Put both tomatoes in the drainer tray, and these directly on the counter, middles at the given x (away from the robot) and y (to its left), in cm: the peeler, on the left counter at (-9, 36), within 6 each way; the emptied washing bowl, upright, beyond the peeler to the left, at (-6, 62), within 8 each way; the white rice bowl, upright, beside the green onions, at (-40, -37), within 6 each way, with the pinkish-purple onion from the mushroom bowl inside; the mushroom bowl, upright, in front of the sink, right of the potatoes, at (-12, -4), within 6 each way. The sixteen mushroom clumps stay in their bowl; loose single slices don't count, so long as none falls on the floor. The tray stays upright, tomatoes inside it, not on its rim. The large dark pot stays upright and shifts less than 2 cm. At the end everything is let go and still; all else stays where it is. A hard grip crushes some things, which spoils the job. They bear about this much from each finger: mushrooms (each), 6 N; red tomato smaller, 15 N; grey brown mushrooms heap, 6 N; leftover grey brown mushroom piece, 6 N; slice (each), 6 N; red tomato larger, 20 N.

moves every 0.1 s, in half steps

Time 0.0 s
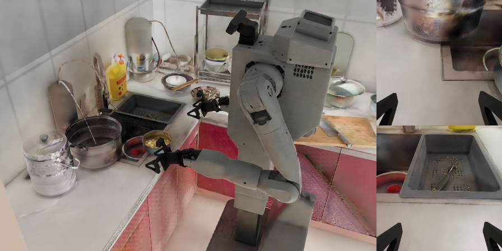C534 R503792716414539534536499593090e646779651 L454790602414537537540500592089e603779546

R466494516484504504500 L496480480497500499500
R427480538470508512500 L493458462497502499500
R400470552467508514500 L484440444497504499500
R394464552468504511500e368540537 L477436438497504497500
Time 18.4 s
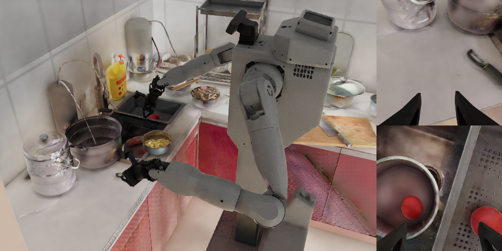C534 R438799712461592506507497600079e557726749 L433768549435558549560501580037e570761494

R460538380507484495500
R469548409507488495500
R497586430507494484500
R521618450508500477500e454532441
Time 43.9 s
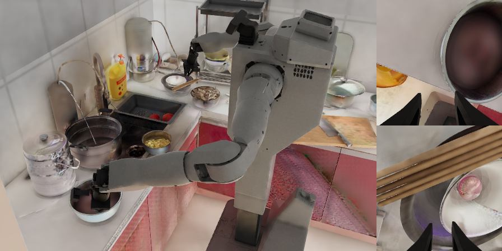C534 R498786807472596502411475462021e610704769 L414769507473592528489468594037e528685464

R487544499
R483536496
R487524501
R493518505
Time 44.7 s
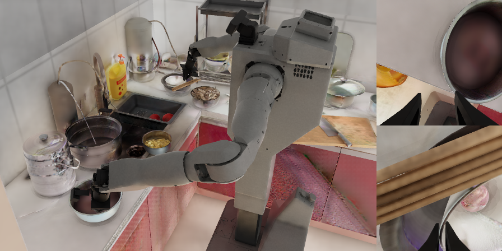C534 R495793807471596501412474461007e606707768 L414769507473592528489468594037e528685464

R502502504500500500494
R502502504502500499494
R502502504
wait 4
R499474507
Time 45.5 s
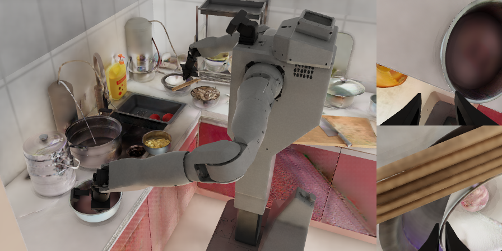C534 R494793807471596501412474461007e606707768 L414769507473592528489468594037e528685464

R497448514501500502494
R498428516501502508494
R500422517502506514494
R509416518505510524495
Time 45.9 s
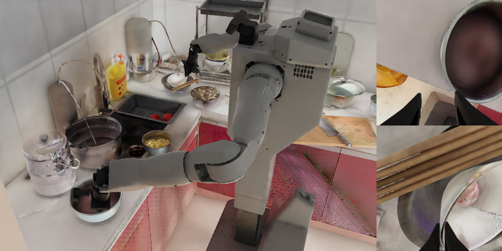C534 R497785810470595505411473463006e611704769 L414769507473592528489468594037e528685464

R506410510509512533495
R510408487508508536495
R517416474505504533495
R527424446500498526495
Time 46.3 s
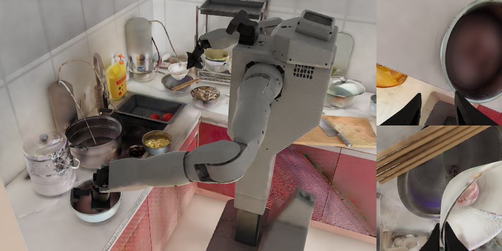C534 R500771807452587512416458465006e626696768 L414769507473592528489468594037e528685464

R533426426500494522495
R540426402497488519495
R543430389494484517495
R550438385495482513495
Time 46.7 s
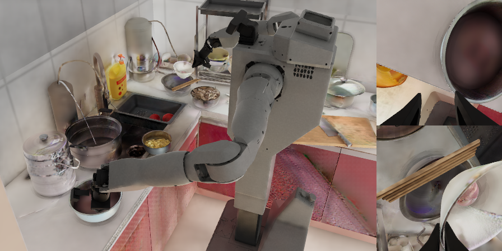C534 R509761788443582506424450459006e642687764 L414769507472592528489468594037e528685464

R554444383493482509495
R557452380492480507495
R559458379491480506495e565436465
R563468379493484503495e561432464
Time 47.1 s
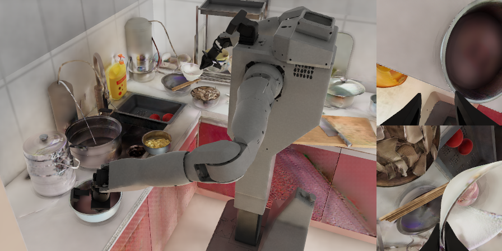C534 R519753767441580497430447452006e655678758 L414769507472592528489468594037e528685464

R572476365493484503495e561428458
R593500356489486500495e567426451
R593506369489490500495
R592520402493498499495
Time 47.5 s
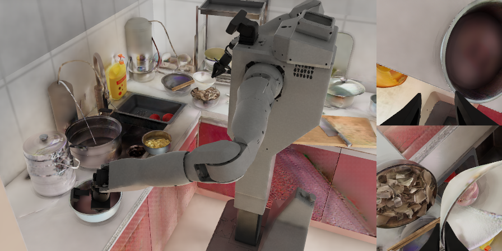C534 R537756741443581487433445450006e666665750 L414769507472592528489468594037e528685464

R593526421495504498495
R603542445494506496495
R607552467495506493495e524430458
R608560490496506491495e509434468
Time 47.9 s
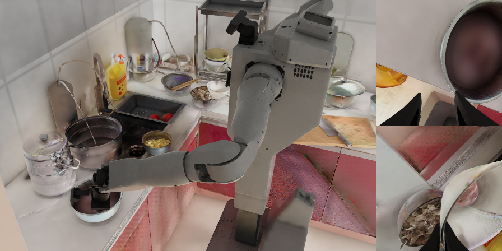C534 R557765734445583488430447453006e673655741 L414769507472592528489468594037e528685464

R613568506495508489495
R617578517496508484495
R602574532497506486495
R575568534498504494495e466482523
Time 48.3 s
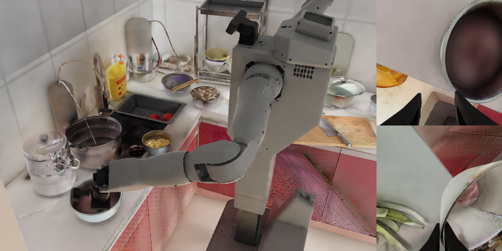C534 R580780738455589490422455456006e672648739 L414769507472592528489468594037e528685464

R563570528498504494495e454492536
R546568518e451504544
R532568500494500496495e457520543
R509544494
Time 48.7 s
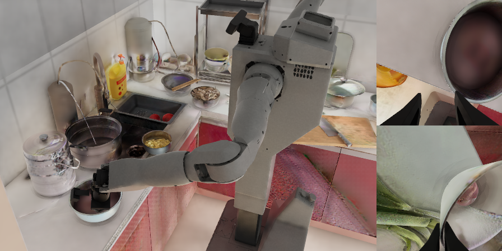C534 R590793743458590491419458458006e666648745 L414769507472592528489468594037e528685464

R491520493
R486504497500502504519
R485498500500502504519e479496513
R487496501500502504516e480492510
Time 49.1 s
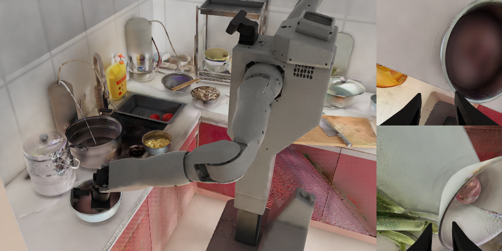C534 R587793743455589492421456457023e664650747 L414769507472592528489468594037e528685464

R496500495
R503502490
R495498493
R494498496
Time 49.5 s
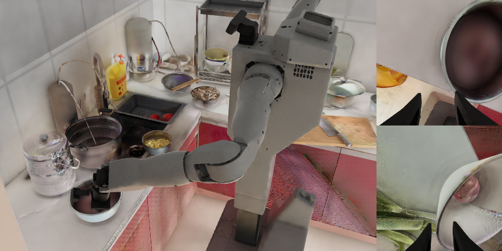C534 R587794743455589492421456458024e662649748 L414769507472592528489468594037e528685464

R495498498
R497498497
hold
hold
R512476504
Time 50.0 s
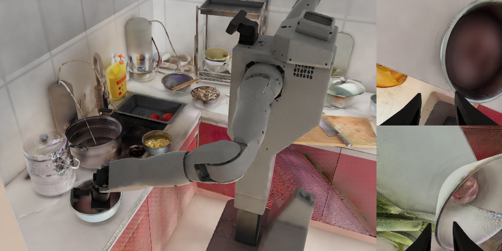C534 R586793742455589491421455458024e662648747 L414769507472592528489468594037e528685464

R527452508502500499500
R531436513
R529434514e497418460
R491460515504500494500e485458489
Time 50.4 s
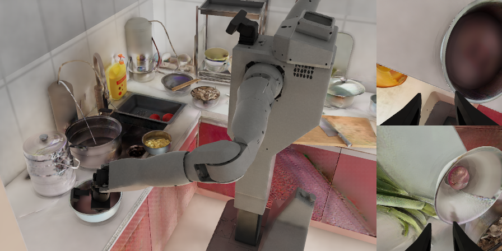C534 R591782745456589493420457458024e663638742 L414769507472592528489468594037e528685464

R463488520505502485500
R445508525506504483500
R440510527507506486500
R444512527507506486500
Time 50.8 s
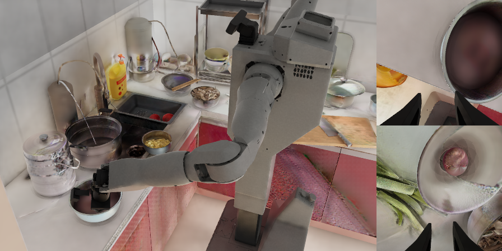C534 R581783749466594498414468459024e660641746 L414769507472592528489468594037e528685464

R444510527507506486500
R440506529507506486500
R440502527507508484500
R438498523505508487500e471544534
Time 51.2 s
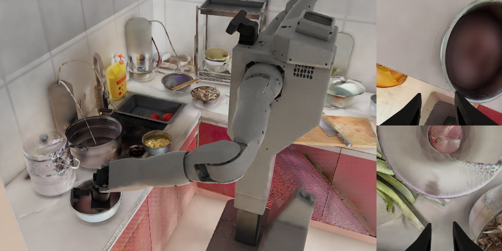C534 R570783755477597505409481463024e656651752 L414769507472592528489468594037e528685464

R436494522505508487500e468546533
R442494522505508485500
R446494520503508486500
R446492516499506487500
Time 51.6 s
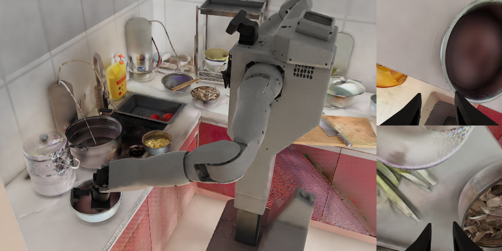C534 R558780760488599509406491468024e651660758 L414769507472592528489468594037e528685464

R446490516499506487500
R456492514500504489500
R465496510501502491500
R480496508501502491500
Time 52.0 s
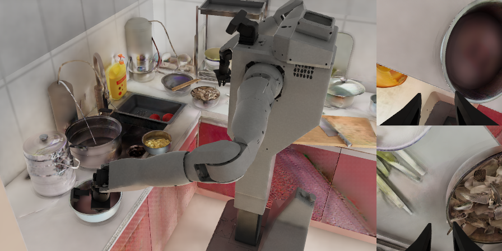C534 R551779763496599509405499470024e647670762 L414769507472592528489468594037e528685464

R487498510500502494500
R491498506
R497498503
hold
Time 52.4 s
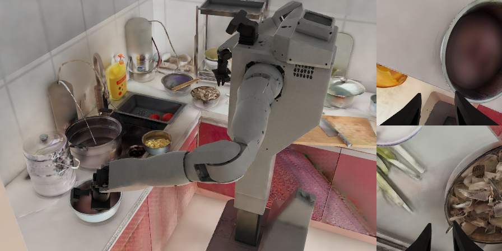C534 R549779764498600509404501471024e645673763 L414769507472592528489468594037e528685464

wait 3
R500516500502502499500
R497534499502504499500
R496552500
R497562499500502500500
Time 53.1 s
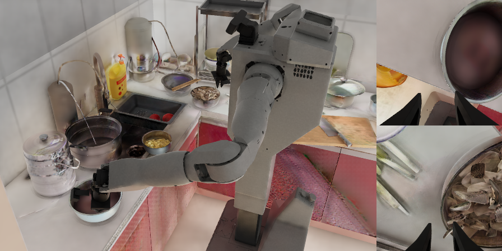C534 R548784764497599511404501472024e644677763 L414769507472592528489468594037e528685464

R501558502
R499548503
R498534505503500501495
R500524506503500501495
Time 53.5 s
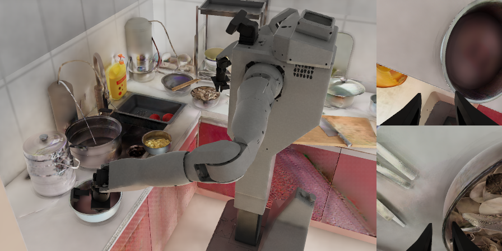C534 R548792765497599512404501473020e642682764 L414769507472592528489468594037e528685464

R499514503500500500489
R501508502500500500492
R500504500500500500494
hold
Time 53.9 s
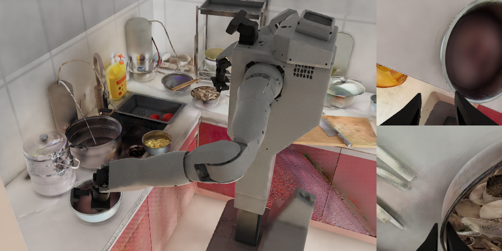C534 R547793766497599512404500473009e642683764 L414769507472592528489468594037e528685464

R500502500
hold
hold
R500502500
R498500501500500500492
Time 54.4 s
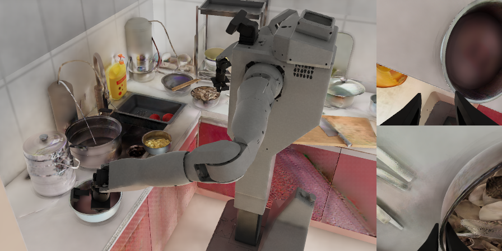C534 R547793765497599511404500473007e642684764 L414769507472592528489468594037e528685464

R498502501500500500492
R498500501
hold
hold
